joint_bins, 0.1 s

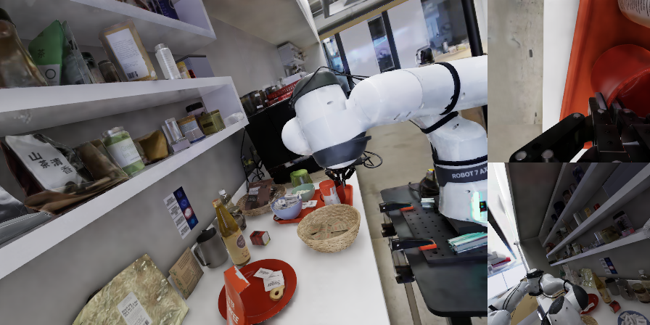R joints 47 78 -75 -145 106 118 -16, 324 -330 80, 14 -18 -97, 99 8 13, 6. Camera 236 756 552, 40 -89 -20, -88 -31 -37

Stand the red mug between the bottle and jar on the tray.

128 128 128 128 128 128 128 0
